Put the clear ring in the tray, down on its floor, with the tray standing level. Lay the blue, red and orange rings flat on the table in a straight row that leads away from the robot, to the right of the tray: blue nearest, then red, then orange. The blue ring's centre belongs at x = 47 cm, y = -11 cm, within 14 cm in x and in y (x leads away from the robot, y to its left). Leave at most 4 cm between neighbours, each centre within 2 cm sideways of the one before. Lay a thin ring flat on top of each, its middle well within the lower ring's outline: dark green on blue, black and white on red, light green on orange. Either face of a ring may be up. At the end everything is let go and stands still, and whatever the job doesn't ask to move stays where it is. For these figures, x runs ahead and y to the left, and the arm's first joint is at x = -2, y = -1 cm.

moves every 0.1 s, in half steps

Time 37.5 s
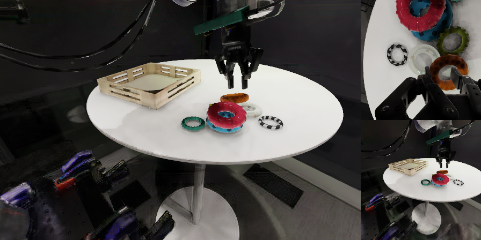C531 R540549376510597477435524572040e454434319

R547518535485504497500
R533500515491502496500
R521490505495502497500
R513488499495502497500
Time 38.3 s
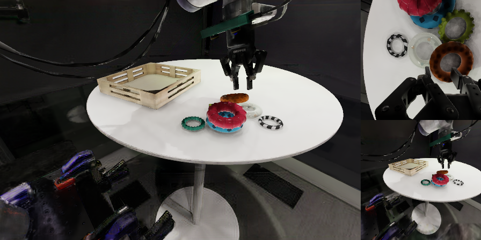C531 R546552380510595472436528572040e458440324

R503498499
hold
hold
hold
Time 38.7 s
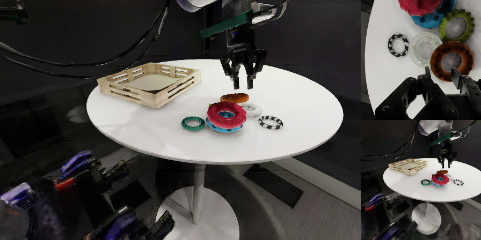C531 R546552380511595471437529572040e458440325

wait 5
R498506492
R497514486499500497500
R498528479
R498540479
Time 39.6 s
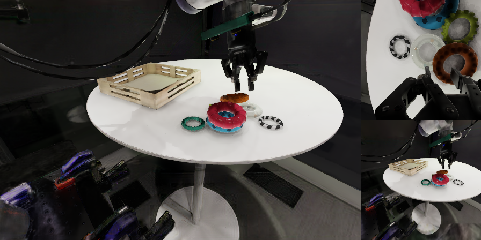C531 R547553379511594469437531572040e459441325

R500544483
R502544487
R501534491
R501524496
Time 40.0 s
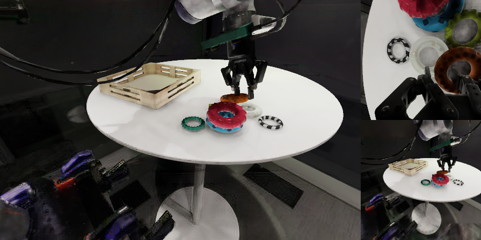C531 R547558376511594468437531571040e460442326

R499514497
R498508499
R498506499
R498506499
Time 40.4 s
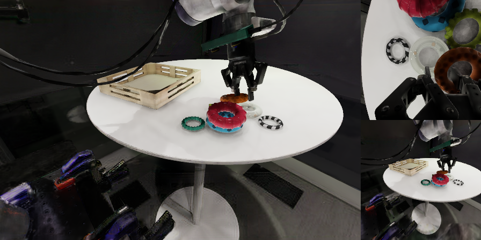C531 R547559376511594468437531571040e460442326

R498504499504498498461
R497502498503498499461
R497498498503500499464
R497496498503500499475
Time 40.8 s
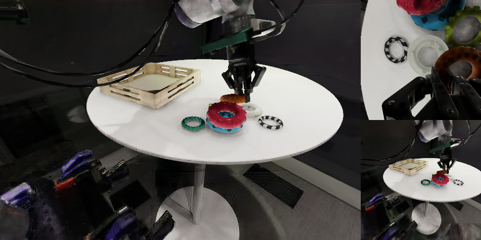C531 R547560377512594470437531571017e460442326

R497494498502500501484
R495494497500500500485
R495494497500500500485
R496496499
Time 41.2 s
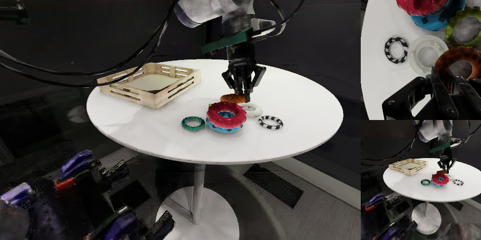C531 R547560376512595470437531571016e460442325

R496496499
hold
hold
hold
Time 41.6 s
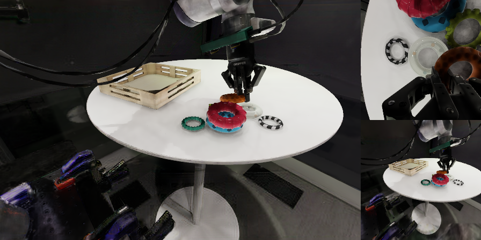C531 R547560376512595470437531571016e459441325

hold
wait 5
R503480499
R503462499
R521434505508506503490
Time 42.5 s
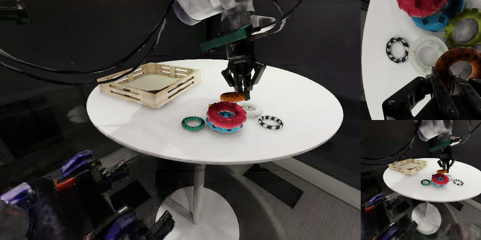C531 R547557377513595471438531572016e459441324

R539412507513510506490
R574426517526522511490
R606448526537528516490
R621494532542530517490
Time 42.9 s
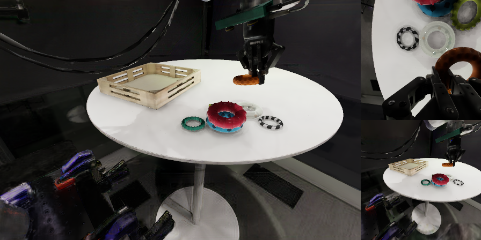C531 R558545378510598483447519582016e461440321

R626536538542528517490
R595580539530520516490
R564606541521510512490
R537606542512502508490
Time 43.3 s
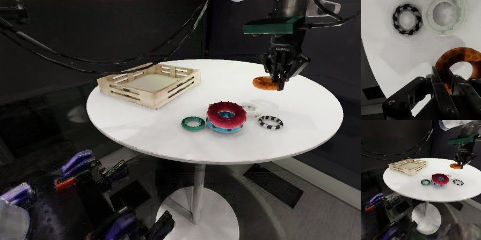C531 R571553378503600496457505590016e471449320

R519594540508498506490
R511562534507496505490
R510536528506498502490
R509518523506498502490
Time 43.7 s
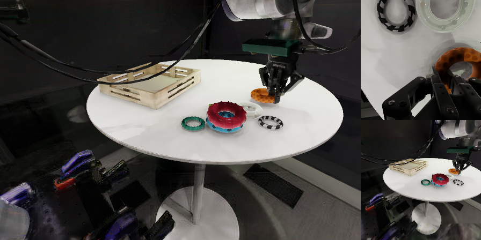C531 R572563380502600497457504590016e475455322

R508508520505498503490
R506508519505498503490
R505508518505498503490
R503510517505498503490
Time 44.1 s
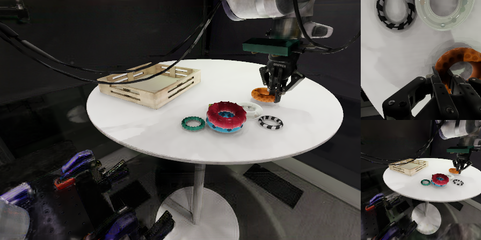C531 R572562381503600498457504590016e475455322

R503512517504498505490
R504510512
R503510509
R501506503
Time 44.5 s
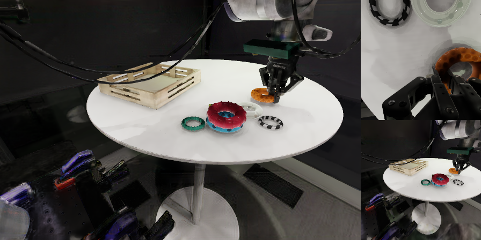C531 R573564383502600500456501590016e476457323

hold
R497496498
R498494496
R498496496
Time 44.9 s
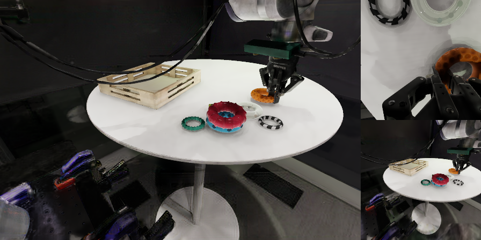C531 R573564383501600500456501590016e476458323

R498498496
R498498496
R497498498
hold
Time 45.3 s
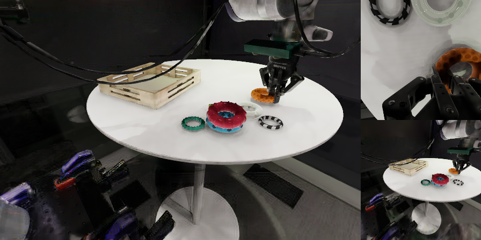C531 R573564383501600499456501590016e476458323

hold
hold
R498500496
R498500496
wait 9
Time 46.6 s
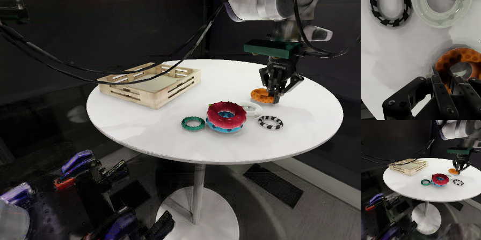C531 R572564382501600499456501590015e476458323

hold
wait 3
R502504504
R502510504
R502510504501500498525
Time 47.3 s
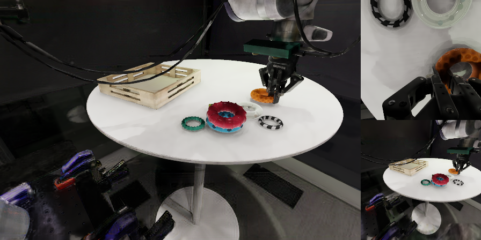C531 R572564382500600499456501590016e476457323

R504510505501500498525
R504506505501500498524
R505502506501500498515
R504482505501500498505
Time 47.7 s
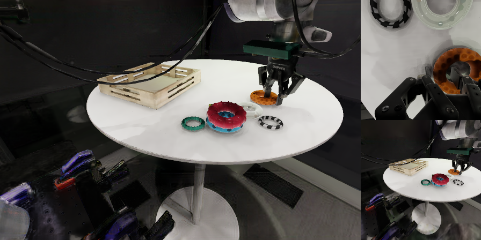C531 R572564382500600499456501590040e475457323

R504466505
R473434496491496499500
R441408486482492502500
R396416472466484503491
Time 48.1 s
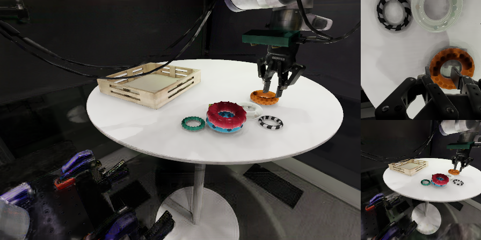C531 R568556382500600496453503588039e472453323

R364430458456480504490
R347464448449480504493
R341490439447480503500
R359506440451482500500
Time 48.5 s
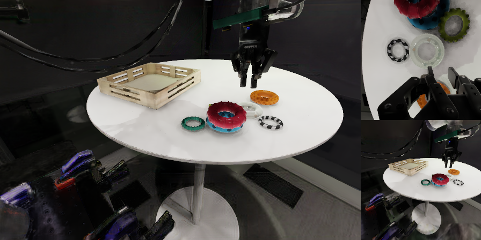C531 R546550378497596474443520580031e461442324

R380510442457482499500
R422504454468488497500
R457496463478492497500
R488490475486496495500
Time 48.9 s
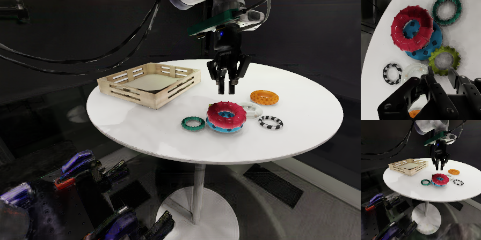C531 R531552373498592460437530572031e455438325

R505488482492500494500
R512488486493500493500
R513490492493500493500
R511490495495500494500
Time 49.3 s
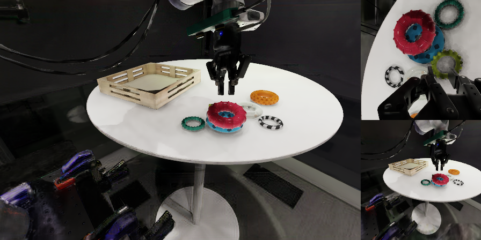C531 R531552371498591459437531571031e455438324

R511490498495500494500
R508492498496500495500
R507494500
R506496502
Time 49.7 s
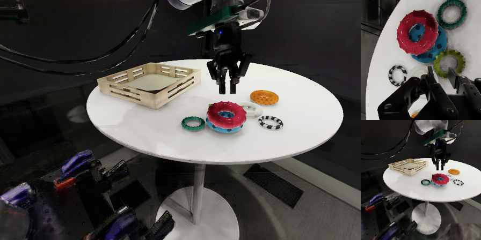C531 R532551371500590457438533571031e454437324

R503498502
R503500502
R503500502
hold
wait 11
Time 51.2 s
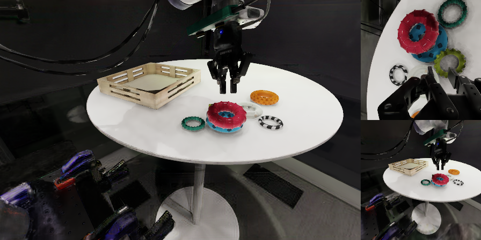C531 R532551371500590457438534571031e454438325

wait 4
R499510494
R498518492
R499534484
R498546479
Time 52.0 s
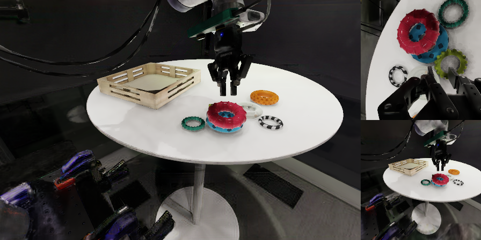C531 R533552370500590456438534571031e455438325

R499550477
R499548480
R501536484
R501524488505498496500
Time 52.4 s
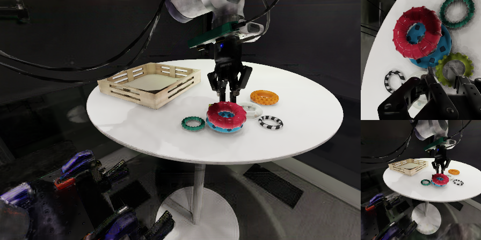C531 R532558368499589455438534570031e456440326

R500514493505498496500
R501508496503498495500
R501506496503498495500
R501504496505498496500
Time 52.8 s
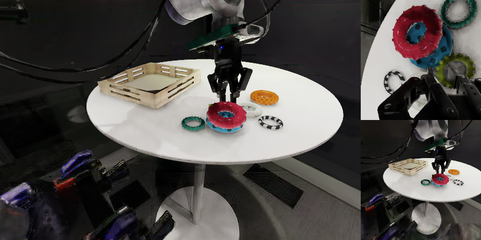C531 R532560367499590456437534570031e456440326

R499504497505500496470
R498502496504500498470
R496496495502500497473
R497494498501500498484
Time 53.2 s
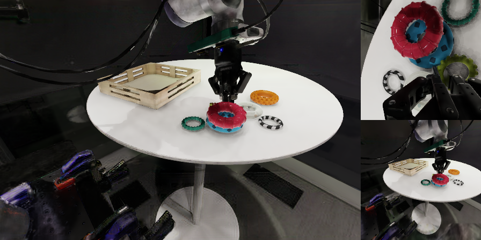C531 R533561367501590457438534570014e456439326

R496492499501500498487
R496494499502500501487
R497498501502500501487
hold
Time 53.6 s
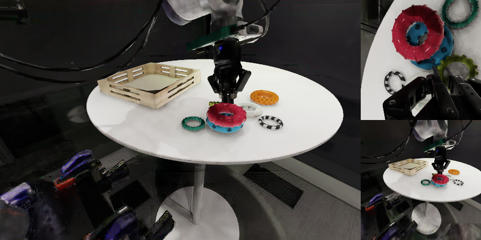C531 R532560367501590457438534571014e455438325

hold
hold
hold
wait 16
R505476503
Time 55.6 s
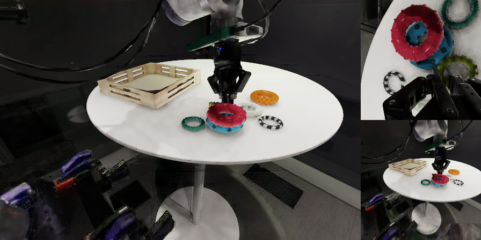C531 R532560367501591457438534571014e456438324

R505454503
R536418515510506500490
R561388525520512499490
R600392538533518498490
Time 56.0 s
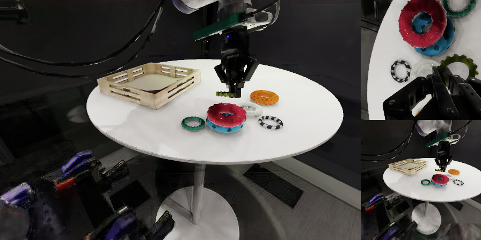C531 R540551371502593464441530575014e457438323

R626410546540522498490
R640448550544524499490
R649482559544522499490
R632526562540518498490
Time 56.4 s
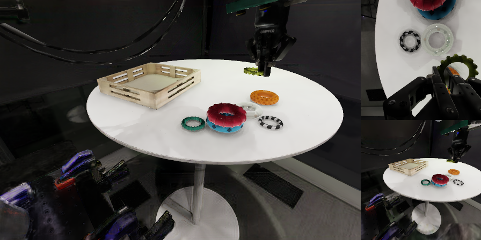C531 R560540377501599487451512586014e463441320

R613558561533514498490
R572582547520510499490
R540590537512504501490
R517580529
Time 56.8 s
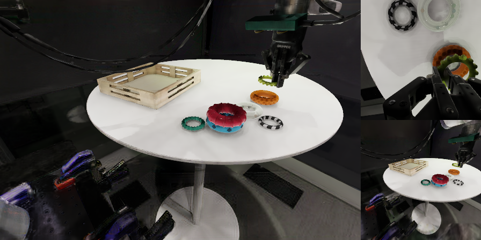C531 R571552381501600498456503590014e472451322

R506564523
R501538516
R499518512
R499504509
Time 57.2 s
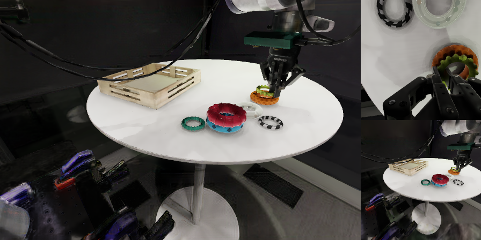C531 R572559382501600498456502590014e474455324

R499498509
R497498508
R495498507
R495500507
R495500507
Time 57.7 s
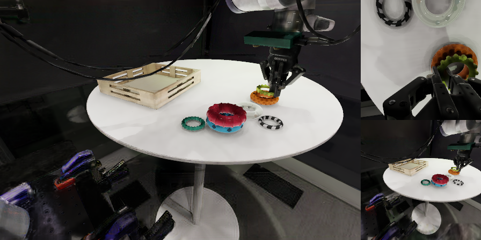C531 R572559383501600499456502590014e474455324

R497500505
R498500503
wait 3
R498506499
R497510498
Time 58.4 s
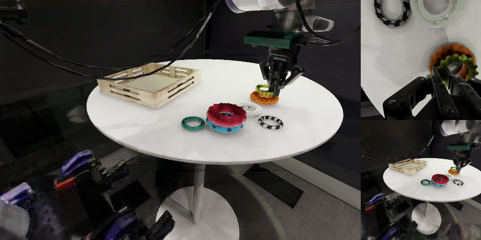C531 R572559383501600499455501589014e474455324

R497510498500500500517
R497508498500500500517
R498504499500500500517
R499498497500502500507
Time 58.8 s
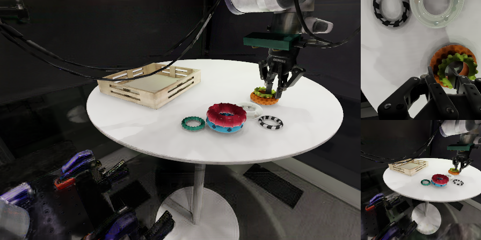C531 R572560383501600499455501589031e474456324

R497478498
R495460497
R465438488
R430422474
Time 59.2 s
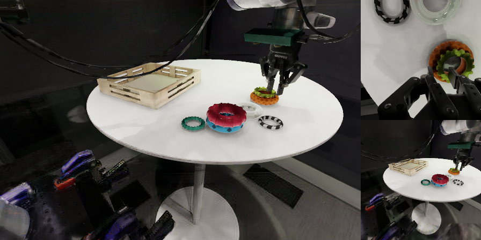C531 R572556384502600500455501589031e473454323

R389442460498500503510
R357468447498502503510
R346504442499502502507
R346528438
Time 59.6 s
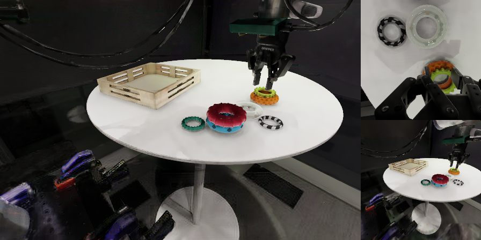C531 R561551382501600500454500589041e466443320

R375530445
R405520454
R441504466
R464492475
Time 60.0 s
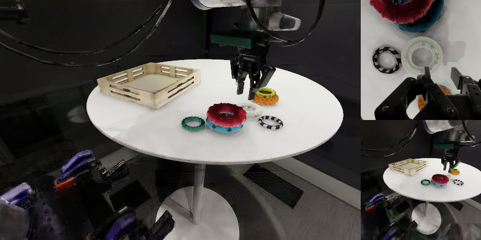C531 R547556376500600500454500589041e459436316

R476488481
R481490485
R483492486
R485492487
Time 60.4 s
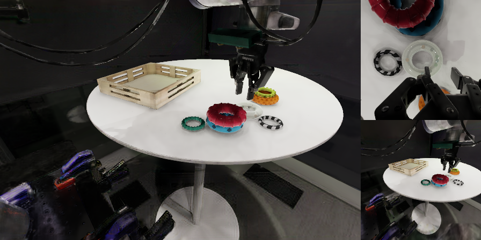C531 R546556376500600501454499589041e458435316

R486492488
R491492492
R495496494
R501498496
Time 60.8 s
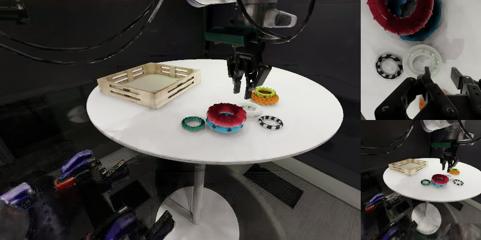C531 R544555375501600501456500590041e457434314

R504502498
R506504499
R506504499
R504504501
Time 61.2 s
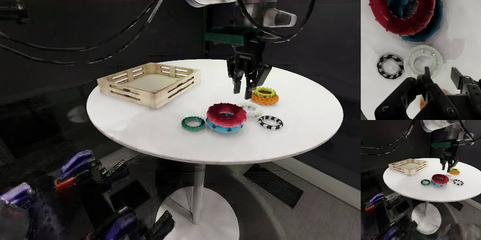C531 R544555374501600500456500590041e456433314

R503504502
R503504502
R503504502
R503504502
R503504502
R503502502
R503502502
R503500502
